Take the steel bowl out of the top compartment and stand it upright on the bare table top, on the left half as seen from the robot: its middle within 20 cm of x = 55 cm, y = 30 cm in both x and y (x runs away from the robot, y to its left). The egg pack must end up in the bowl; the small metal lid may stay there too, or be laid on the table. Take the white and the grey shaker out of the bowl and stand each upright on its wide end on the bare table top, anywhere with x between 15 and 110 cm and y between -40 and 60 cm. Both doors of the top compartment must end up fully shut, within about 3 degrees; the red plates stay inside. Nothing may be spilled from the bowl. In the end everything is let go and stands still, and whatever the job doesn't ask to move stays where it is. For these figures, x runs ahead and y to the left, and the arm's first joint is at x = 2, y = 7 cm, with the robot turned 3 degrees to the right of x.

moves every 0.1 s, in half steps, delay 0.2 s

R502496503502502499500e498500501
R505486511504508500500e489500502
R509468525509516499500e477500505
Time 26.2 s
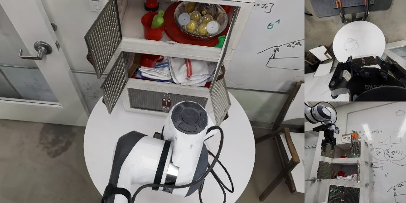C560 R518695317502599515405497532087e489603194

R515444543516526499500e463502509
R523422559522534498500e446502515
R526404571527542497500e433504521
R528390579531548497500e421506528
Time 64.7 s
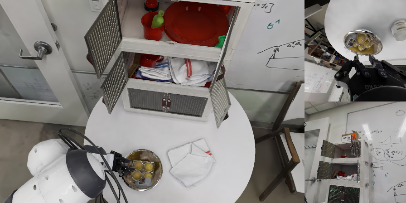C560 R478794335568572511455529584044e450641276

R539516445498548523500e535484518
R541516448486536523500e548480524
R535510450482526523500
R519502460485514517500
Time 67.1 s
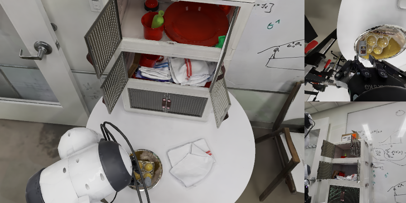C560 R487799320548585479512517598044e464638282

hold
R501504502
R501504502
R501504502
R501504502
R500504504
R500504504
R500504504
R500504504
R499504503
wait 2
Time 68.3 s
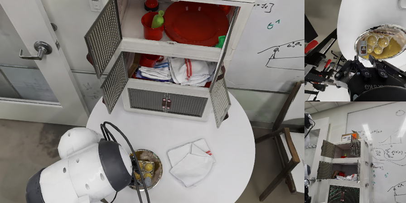C560 R487799320549585479512517598044e463638283

hold
hold
hold
hold
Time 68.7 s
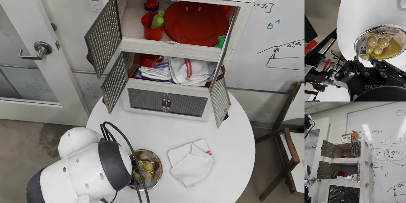C560 R487800320549585479512517598044e463638283

R507508500499496484500
R514516500497490469500
R518528503497486454500
R521538508498482447500
R519544512499484456500
R518544514501488468500
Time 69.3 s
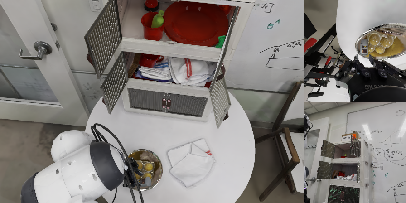C560 R489801318560577478511519598044e458643282

R518538517502492480500
R521526518501494487500
R516518518503496493500e478534495
R511514514502496496500e479526492
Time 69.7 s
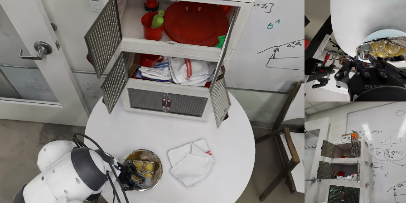C560 R489806317572566481509519598044e449654282

R508514509
R502518503
R502516503
R501512506
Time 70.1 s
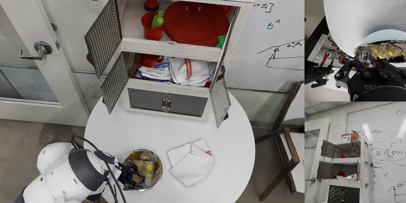C560 R491809319575564482508518598044e447658282

R501508506
R501506506
R502504503501500502460
R502504503501500502460
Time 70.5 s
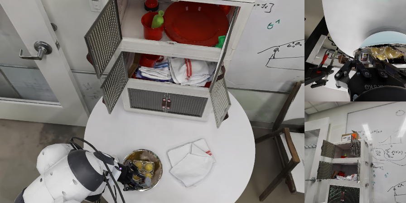C560 R491810319575564482508518598044e446659282

R500504504501500502460
R500506504501498502466
R500504504499498503467
R501504502499498503467
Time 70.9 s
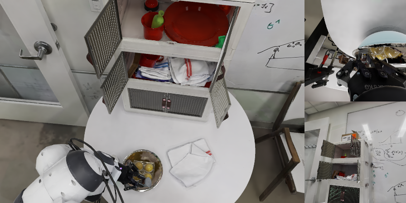C560 R491810319575563482509517598032e446660282

R501502502499500503467
hold
hold
hold
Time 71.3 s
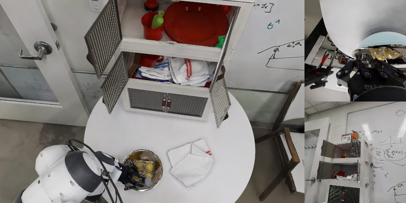C560 R491811319575564483508517598032e445660281

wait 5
R494462499
R490424499
R478396502501492497490
R468374501502482492490
R460376499502472485490
R455388495502464477490
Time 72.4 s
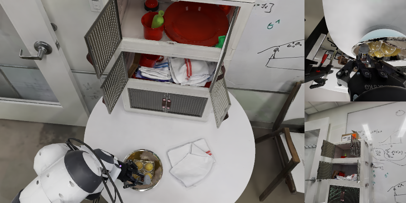C560 R490805321574565484507517598032e445655280

R469418491464444485490
R486444490428426491490
R505464492397414494490
R512472497382410496490
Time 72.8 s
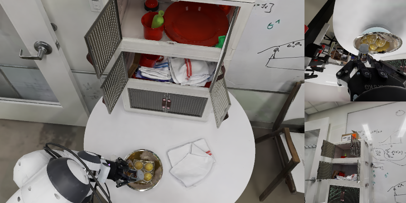C560 R483794322578562495491520598032e442647272

R512474500376410497490
R508474502372408500490
R503472505372408500490
R500472507372406500490
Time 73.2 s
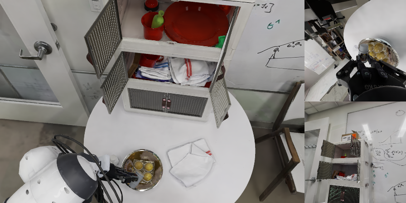C560 R483793321580559498450570550032e447644275

R498474508372404500490e564484535
R499474510372404500490e563488533
R500476512375404500490
R501476513375404500490
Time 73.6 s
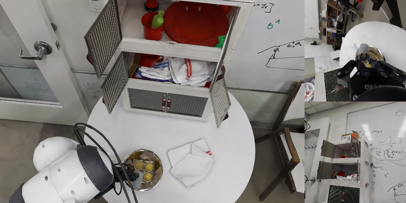C560 R483793320580560497441578480032e453643280

R501476513375404500490
R500476512376404497490
R471484518413422489490
R443492522451442481490e479534508
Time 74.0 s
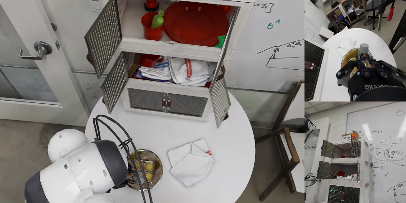C560 R483792320579561496471532410032e461643284

R418500523482454476490e453552501
R430504520496468479490
R428510524502472477490
R425510528507472477490
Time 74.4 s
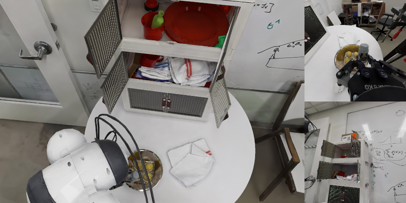C560 R478791321582558501499504400032e461644285

R415510534507468474490
R434506530508474479490
R430516527510474478490
R429526530510472475490
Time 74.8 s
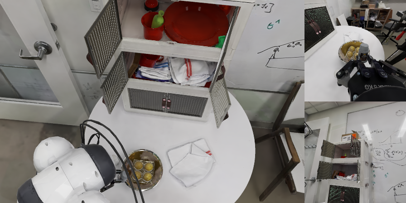C560 R465794322585551513515502401032e452652284

R423536532510468475490
R435558529510470475490
R451574524510474475490
R468584525511476476490
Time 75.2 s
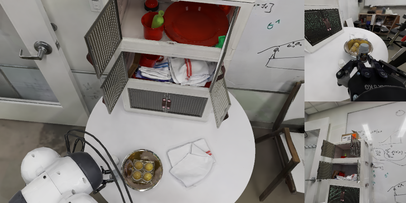C560 R455798323586545525528501404032e444661281

R479570527512482481490
R485560528511486484490
R486548527512488485490
R486538527511490488490
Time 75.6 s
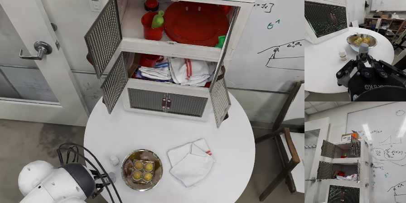C560 R451809323586539534537499407031e438675278

R487532525511490488490
R488524522511492491490
R488518522511492491490
R488512519511492491490
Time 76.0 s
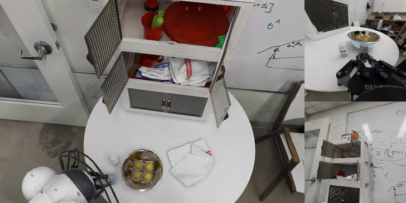C560 R451818324586536536540498408031e437685277

R488508519511492491490
R490508518511492491490
R490508518511492491490
R492504517511492491490
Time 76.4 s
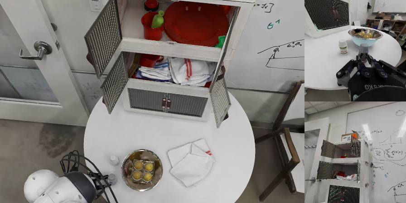C560 R450822324586535537541498409031e437689276

R492502517512494493490
R492502517510494494490
R492502517510494496490
R492500514510494496490
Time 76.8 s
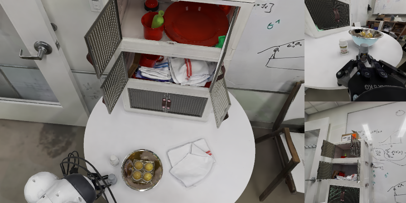C560 R450823325586533538541498409031e436692275

R492500514510494496490
R493500511508494497490
R494500506508496497490
R496500505506498499490
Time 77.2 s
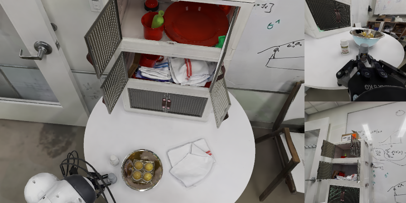C560 R450823326586532540543499410031e436693274

R497500502
hold
hold
hold
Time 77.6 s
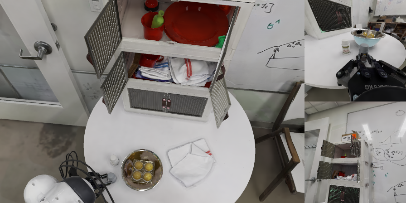C560 R449823327586530542544500410031e435695273

hold
hold
R500498500500500500525
R500498500500500500525
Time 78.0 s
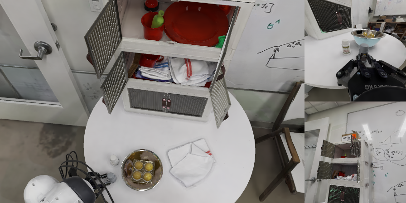C560 R449823327586530542544501410031e435695273

R500498500498500501525
R502498499498500501519
R502498499498500501510
hold
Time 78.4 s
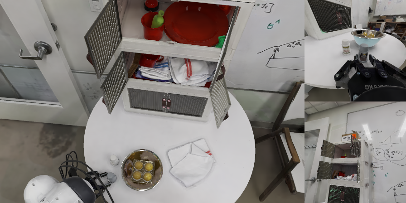C560 R449823327586530542544501410046e435695273

hold
hold
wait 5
R479458489502500503500
R460416481506502506500
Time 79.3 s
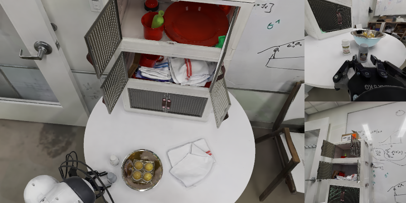C560 R449823327586530542544501410056e435694273

R455374481514504515500
R461342482523506521500
R479326497530508529492
R494324506531512535492
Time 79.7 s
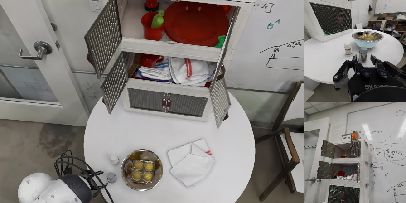C560 R444815326584532543543506410056e435685274

R506330517532514539485
R513336525531516542492
R516342530532516544485
R513346532532516544492e591336483
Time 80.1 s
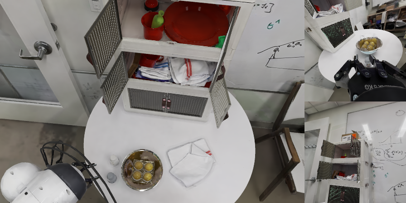C560 R440790330581538545537528411043e438660273

R508346535532514544483e595348474
R503348536533514545488
R500348538535512544483
R500346538535512544490
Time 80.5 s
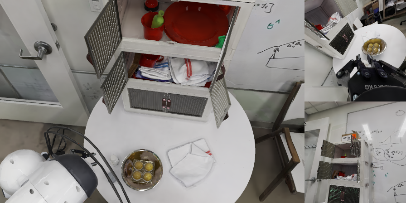C560 R441768337575547546522549415028e449637271

R498346539534512543485
R497344540534514543493
R496344543531514542489
R495346541529516543495
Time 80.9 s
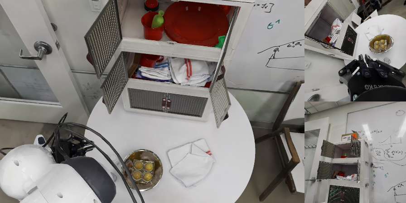C560 R441746344568554550504565424011e461620264

R495348541527518542493
R494348539524518542500
R492350540521520541500
R490350541518520540500
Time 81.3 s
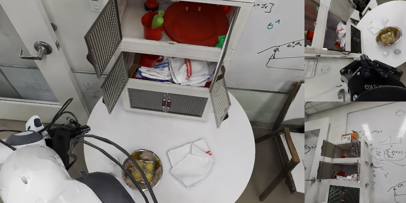C560 R441726351561558554487575435003e470610255

R491350546518520540500
R487348551515520540500
R487348555515520540499
R486350556514518538499
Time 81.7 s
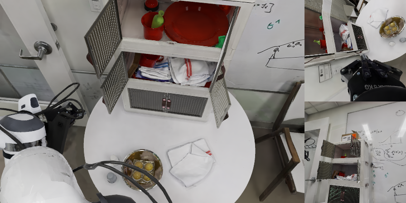C560 R441701358553563556465577447001e479603244

R485350559512516538499
R483350560512516538499
R483350563512516538499
R483350563512516538499
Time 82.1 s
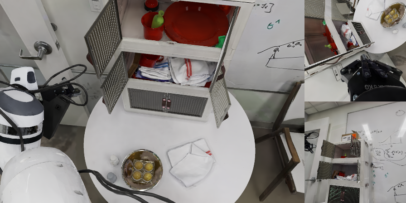C560 R441678365547567558445573459001e484601238

R496358576508512532499
R507368587506510529499
R522400592503506520499
R531428594500504512499
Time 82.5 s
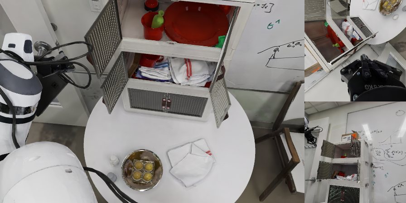C560 R441656373539570560430565470001e486600236

R529454595497500507499
R513478577495498503499
R525488560495498503499e497514549
R543492542495496503499e507506526
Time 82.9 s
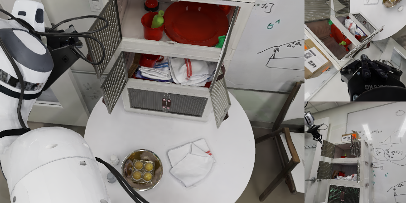C560 R449644383537570561425562475001e487601239

R558490532495496503499
R571492519495496503499
R579494505495496503499
R577496492495496503499
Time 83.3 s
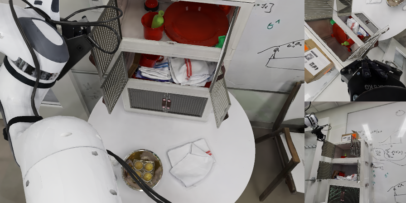C560 R458642389538570560425562475001e487601241

R582498491497496502499
R586498498497496502499
R586500505497496502499
R583500519498496504499
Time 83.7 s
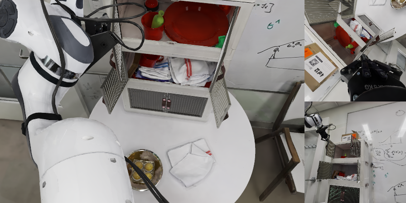C560 R471642389538571560425562475001e490600239

R580500533498494504499
R575500540498494504499
R569500554497496502499
R561500568497496502499
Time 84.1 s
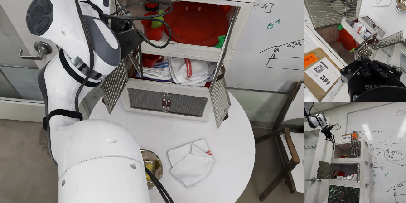C560 R486642391538571560425561475001e492600237

R552502579497496502499
R532500574498496504499
R522498576498496504499
R512496573498494504499
